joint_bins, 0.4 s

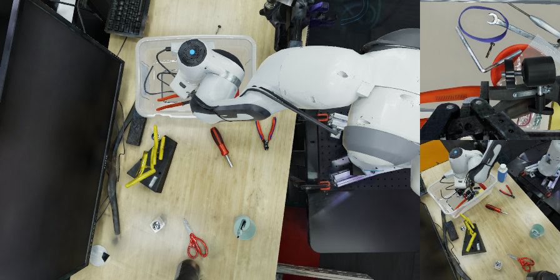R joints -17 38 -5 -108 7 146 -119, 582 -239 48, 1 0 -100, -100 0 -1, 66. Camera 544 3 1029, 0 -5 -100, -100 2 -1

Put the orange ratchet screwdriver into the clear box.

144 83 124 103 111 115 139 192
